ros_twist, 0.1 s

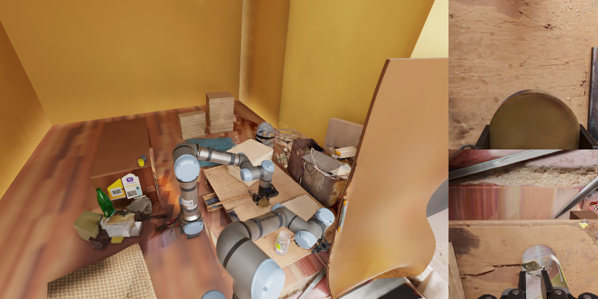R 521 -157 179, -3 24 -97, -99 -12 0, 18. L 461 169 173, 0 0 -100, -99 -10 0, 81. Camera -69 -676 1210, 26 80 -54, 95 -30 0

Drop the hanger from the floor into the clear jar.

right_twist: {linear: {x: -0.065, y: 0.157, z: -0.023}, angular: {x: -0.03, y: 0.00, z: 0.01}}
right_gripper: {position: 0.007}
left_twist: {linear: {x: 0.000, y: 0.000, z: 0.000}, angular: {x: 0.00, y: 0.00, z: 0.00}}
left_gripper: {position: 0.040}
